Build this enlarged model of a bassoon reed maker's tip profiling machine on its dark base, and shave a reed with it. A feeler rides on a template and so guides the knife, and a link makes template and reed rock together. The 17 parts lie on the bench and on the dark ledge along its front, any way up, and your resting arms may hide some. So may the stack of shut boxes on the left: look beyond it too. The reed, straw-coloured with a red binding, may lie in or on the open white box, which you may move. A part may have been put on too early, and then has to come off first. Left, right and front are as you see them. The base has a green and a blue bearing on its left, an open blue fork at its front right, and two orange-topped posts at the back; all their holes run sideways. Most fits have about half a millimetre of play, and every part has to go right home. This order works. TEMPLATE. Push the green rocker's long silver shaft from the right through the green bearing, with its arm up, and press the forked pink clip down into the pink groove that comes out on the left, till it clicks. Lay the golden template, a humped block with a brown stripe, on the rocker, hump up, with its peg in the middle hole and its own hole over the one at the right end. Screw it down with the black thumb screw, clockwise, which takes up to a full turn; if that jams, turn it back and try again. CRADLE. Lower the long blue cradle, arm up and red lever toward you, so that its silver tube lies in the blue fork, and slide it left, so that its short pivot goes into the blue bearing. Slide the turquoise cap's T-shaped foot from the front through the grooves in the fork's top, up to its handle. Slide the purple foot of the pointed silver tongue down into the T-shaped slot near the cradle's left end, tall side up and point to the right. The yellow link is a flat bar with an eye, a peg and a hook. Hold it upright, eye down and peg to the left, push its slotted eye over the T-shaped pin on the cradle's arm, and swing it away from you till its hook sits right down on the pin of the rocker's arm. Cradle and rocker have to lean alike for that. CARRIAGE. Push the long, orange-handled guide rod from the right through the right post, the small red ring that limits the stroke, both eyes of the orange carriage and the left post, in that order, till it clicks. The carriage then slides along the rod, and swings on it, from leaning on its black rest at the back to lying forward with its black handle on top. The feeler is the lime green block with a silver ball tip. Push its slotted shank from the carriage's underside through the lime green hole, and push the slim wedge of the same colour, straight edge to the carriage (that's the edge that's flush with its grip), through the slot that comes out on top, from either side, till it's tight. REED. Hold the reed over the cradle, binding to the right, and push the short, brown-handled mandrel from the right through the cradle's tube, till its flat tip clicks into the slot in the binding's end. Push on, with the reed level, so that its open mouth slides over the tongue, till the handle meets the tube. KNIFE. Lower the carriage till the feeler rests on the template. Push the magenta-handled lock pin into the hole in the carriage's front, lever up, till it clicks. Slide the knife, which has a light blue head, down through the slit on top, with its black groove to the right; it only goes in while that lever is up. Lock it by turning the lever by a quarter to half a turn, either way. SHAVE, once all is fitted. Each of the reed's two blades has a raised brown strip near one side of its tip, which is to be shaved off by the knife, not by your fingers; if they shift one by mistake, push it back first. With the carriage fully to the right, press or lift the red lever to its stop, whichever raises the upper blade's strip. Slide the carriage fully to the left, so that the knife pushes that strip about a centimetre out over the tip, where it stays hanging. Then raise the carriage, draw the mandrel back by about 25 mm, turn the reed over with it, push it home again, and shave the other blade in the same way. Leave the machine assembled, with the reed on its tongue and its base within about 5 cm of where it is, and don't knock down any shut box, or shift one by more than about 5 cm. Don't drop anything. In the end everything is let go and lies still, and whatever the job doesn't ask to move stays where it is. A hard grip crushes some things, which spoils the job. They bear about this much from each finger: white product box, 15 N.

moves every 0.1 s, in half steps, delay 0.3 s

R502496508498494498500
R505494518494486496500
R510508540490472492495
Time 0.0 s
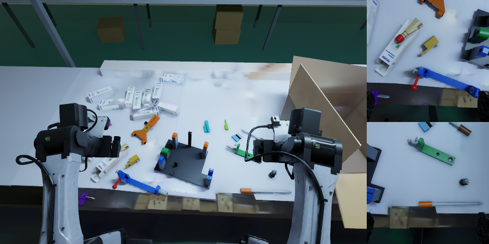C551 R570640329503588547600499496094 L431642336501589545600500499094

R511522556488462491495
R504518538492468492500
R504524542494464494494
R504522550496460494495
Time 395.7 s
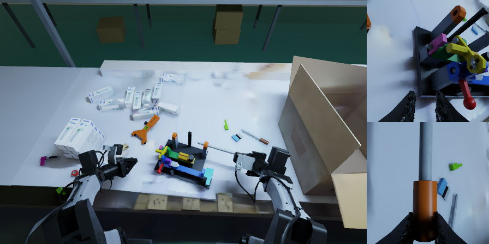C551 R566689354472561574522429567020 L445686347564546561575447462021

L450460496469476481505
L452474498463472476505
L450488498457468472506
L444498501453464472500
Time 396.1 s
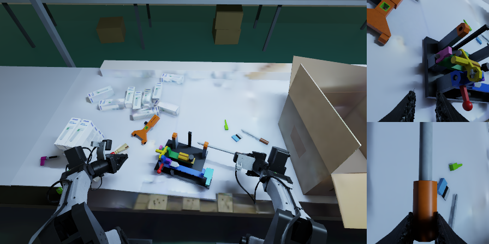C551 R566689354473561574522429567020 L435676348558548566579446470022

L442500501453460472500
L442498501453458472500
L442500499455458472505
L440502497455456472505
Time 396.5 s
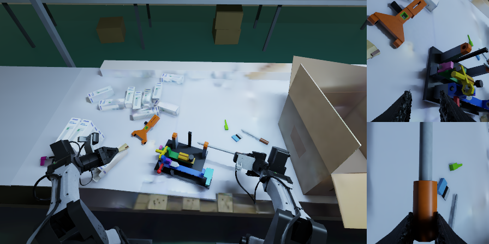C551 R566689354473561574522429567020 L426669350553552567576436489028

L440504495457456472505
L440504493457456472500
L442504493459456474500
L441506491459454474500
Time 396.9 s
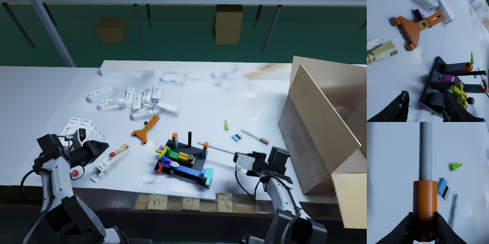C551 R566689354473561574522429567020 L417665352545557568569429515033

L441508489461454472506
L439508487461452472506
L439512485461452472505
L441514485461452472500
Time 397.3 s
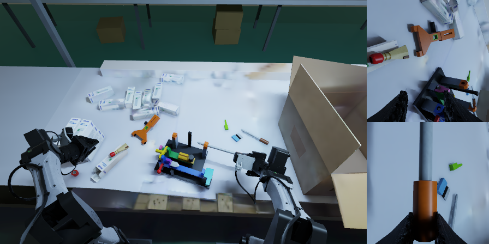C551 R566689354473561574522429567020 L407661353537563568556426538036

L441518483463452472500
L441520481463452472500
L441524477462452470506
L441526477463452472506
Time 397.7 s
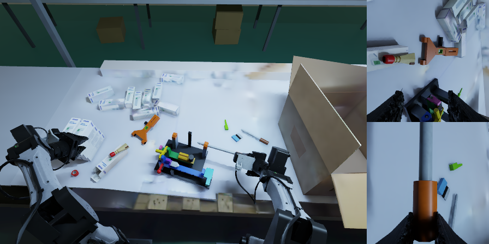C551 R566689354473561574522429567020 L398658353529568567537428558042

L443532477462454470505
L443536475462454470500
L443542473462454470500
L443548471460454470500
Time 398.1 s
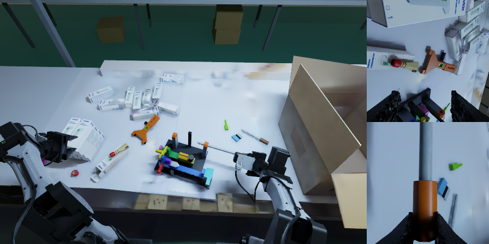C551 R566689354473561574522429567020 L389657352522574564515433573048

L443556471460454470506
L443564471460454468506
L444578469458456466505
L444588467456458466500
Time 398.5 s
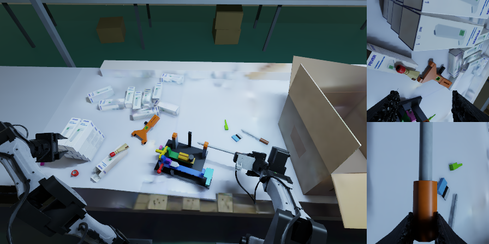C551 R566689354473561574522429567020 L379659350518579558491442581051

L450600466456464466500
L456606466456468466500
L474582469467478474500
L480584467467480474500
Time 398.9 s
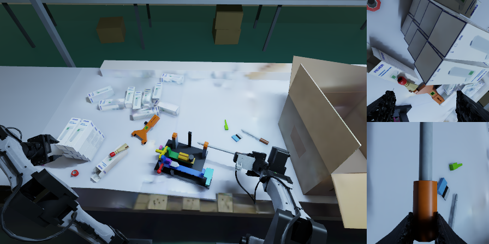C551 R566689354473561574522429567020 L369667349518584551468456584056

L480586465467480474500
L478588465467480474500
L482600463465480472500
L490596460465482474500
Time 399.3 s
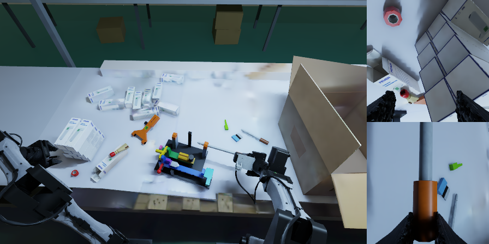C551 R566689354473561574522429567020 L364677347522588543455471584056

L494586464469484475500
L496576464471486477500
L500560466475490481500
L507554470477492483500
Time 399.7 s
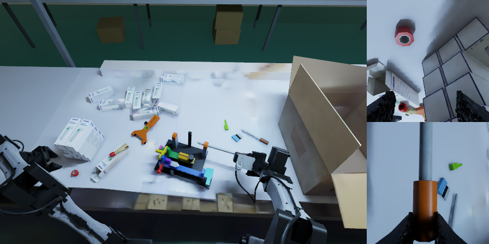C551 R566689354473561574522429567020 L359688345527589536446484582056

L515552471479494485500
L517552475481494485500
L519558475481496485500
L519562477481496485500
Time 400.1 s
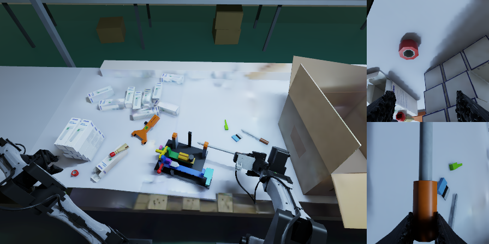C551 R566689354473561574522429567020 L358693344529590533442489581056

L517562479481496487500
L515564479481498487500
L515560479481498489500
L515556479483498489500
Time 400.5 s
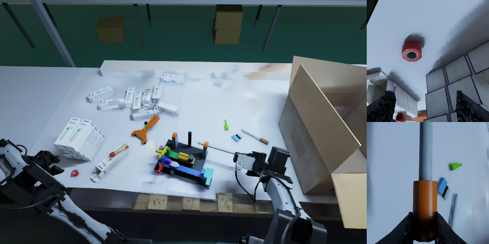C551 R566689354473561574522429567020 L358695343530590532440492580056

L517552479483498489500
L515548479483500489500
L515544479483500489500
L515544479483500489500
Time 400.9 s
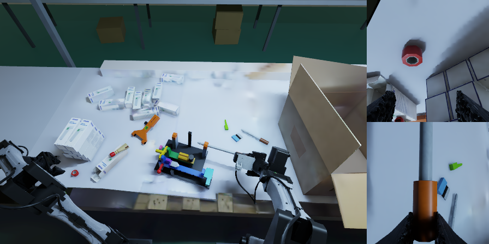C551 R566689354473561574522429567020 L358697343530590532439493579056

L515538481485500489500
L515526483490500490500
L511510489494500494500
L510500492
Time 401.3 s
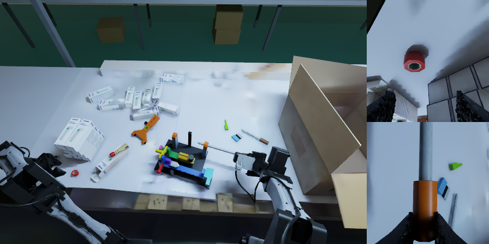C551 R566689354473561574522429567020 L359701343532590529439496579056

L508496496
L506496498
L504496498
L502496500
